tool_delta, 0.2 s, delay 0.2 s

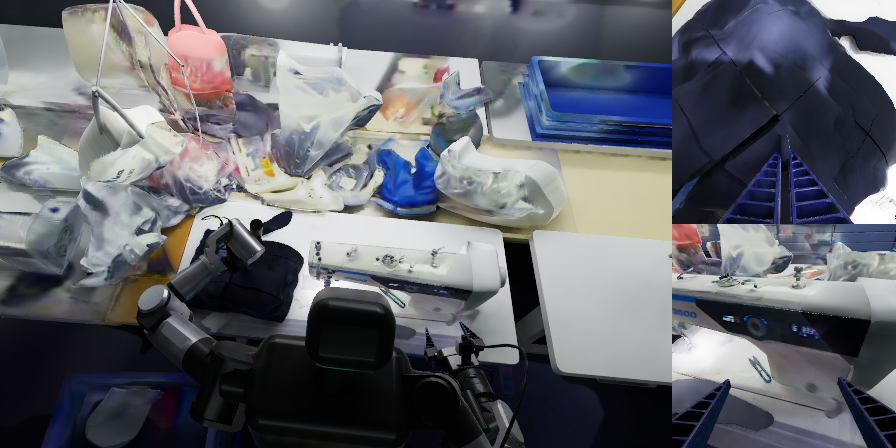R 344 1184 367, -18 27 95, 98 1 19, 103. L -280 1261 599, -19 96 23, 78 0 62, 10. Camera 1401, 2 86 52, 100 -2 0

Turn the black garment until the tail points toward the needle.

L515509505490499531490
